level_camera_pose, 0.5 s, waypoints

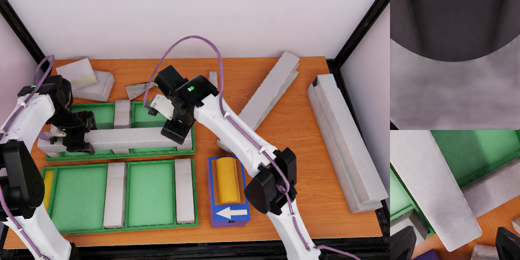R -35 729 395, -17 97 19, 43 -10 90, 71. L -306 794 380, 27 96 1, -6 1 100, 71. Camera 870, 2 88 47, 100 -2 0
R491682349483597519543490590071 L424698345527596501494501600071

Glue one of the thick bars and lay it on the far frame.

L420685345525596509495492600071
